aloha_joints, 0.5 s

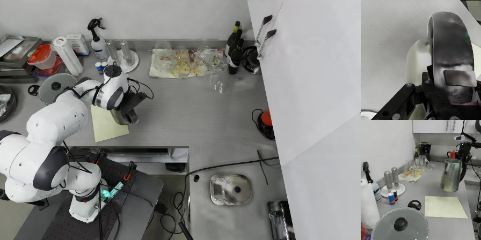R joints 20 -20 -24 -149 -4 135 -66, 426 -10 270, 6 10 -99, -91 42 -1, 39. Camera -43 -504 1328, 42 16 -89, 35 -93 0
[0.352, -0.341, -0.425, -2.605, -0.062, 2.362, -1.146, 0.44]

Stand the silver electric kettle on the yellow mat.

[0.556, -0.252, -0.330, -2.618, 0.054, 2.449, -1.162, 0.00]
